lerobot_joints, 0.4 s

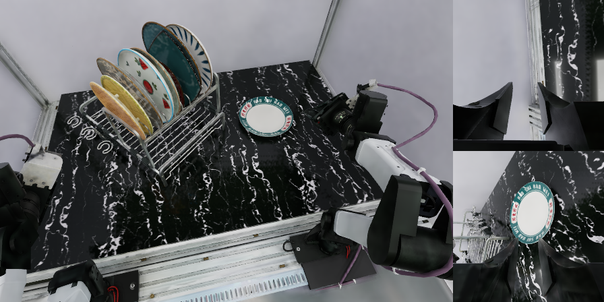R joints -24 64 31 7 -24 41, 337 -358 158, 92 1 -40, -30 -63 -71, 26. L joints 7 31 40 -43 -20 40, 186 412 200, 72 43 -54, -7 -74 -67, 36. Camera -120 2 716, 56 -11 -82, -20 -98 0
{"right_j1.pos": -24.1, "right_j2.pos": 63.9, "right_j3.pos": 30.9, "right_j4.pos": 7.4, "right_j5.pos": -23.6, "right_j6.pos": 40.8, "right_grip.pos": 30, "left_j1.pos": 7.3, "left_j2.pos": 31.1, "left_j3.pos": 39.5, "left_j4.pos": -43.2, "left_j5.pos": -19.6, "left_j6.pos": 40.3, "left_grip.pos": 41}

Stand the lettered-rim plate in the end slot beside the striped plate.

{"right_j1.pos": -29.7, "right_j2.pos": 81.0, "right_j3.pos": 35.4, "right_j4.pos": 15.6, "right_j5.pos": -31.8, "right_j6.pos": 45.9, "right_grip.pos": 30, "left_j1.pos": 7.3, "left_j2.pos": 31.1, "left_j3.pos": 39.5, "left_j4.pos": -43.2, "left_j5.pos": -19.6, "left_j6.pos": 40.3, "left_grip.pos": 41}
